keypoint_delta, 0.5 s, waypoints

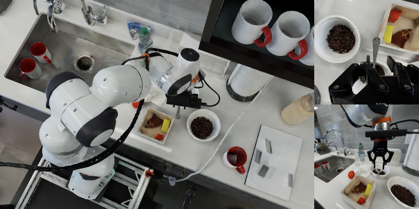R 100 1269 382, -4 96 -26, -99 0 17, 41. Camera 1401, 0 96 29, 100 0 0

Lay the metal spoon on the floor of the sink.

R498556485504500500495500501
